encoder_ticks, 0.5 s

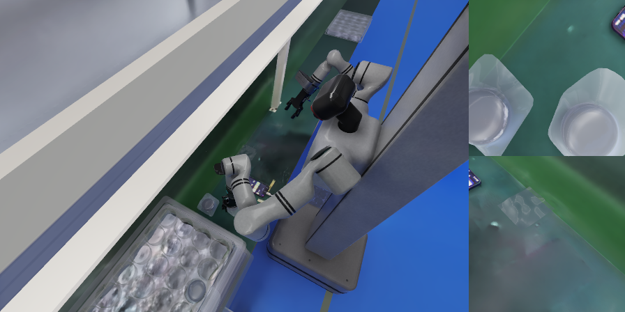R joints -6 90 -65 -112 -106 -100 -228, 255 -302 129, 32 38 -87, 77 -64 0, 64. L joints -27 -75 119 103 116 88 185, 261 287 54, 0 1 -100, -77 -64 0, 62. Camera 49 651 1006, 29 -51 -81, -87 -50 0
1977,3077,1310,773,846,912,-550,64,1743,1200,3403,3222,3369,3052,4151,62

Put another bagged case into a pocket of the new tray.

1977,3077,1310,773,846,912,-550,64,1699,1116,3446,3121,3420,3018,4157,64
